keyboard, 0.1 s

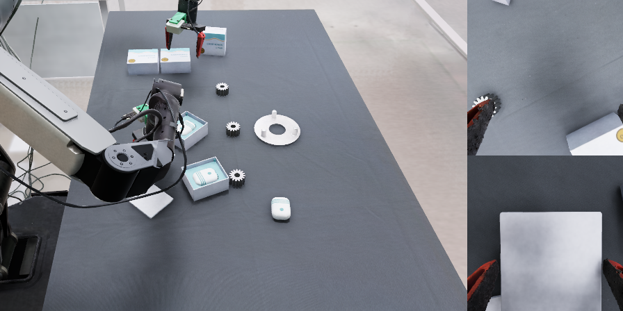R -182 761 777, -25 94 24, 79 5 62, 77. L -128 669 1123, -13 94 -31, -92 0 40, 99. Camera 820, 3 71 71, 100 -4 0

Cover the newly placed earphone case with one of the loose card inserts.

R> d9 r9 w10 k2 e11 l1 x7
